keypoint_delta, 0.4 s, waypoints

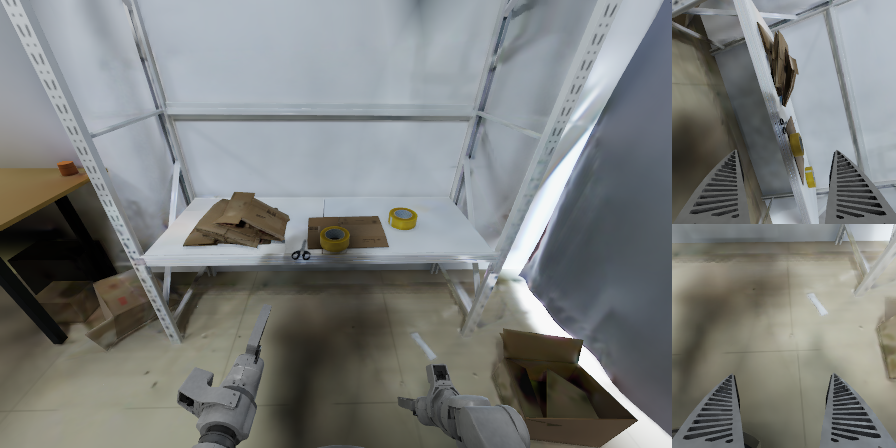R 258 851 387, 1 87 49, 100 -1 -1, 119. L -175 574 422, 4 18 98, 27 -95 17, 119. Base. Camera 673, 1 54 84, 100 -1 0

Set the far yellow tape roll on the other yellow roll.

R507484527502494511502496502 B500500500
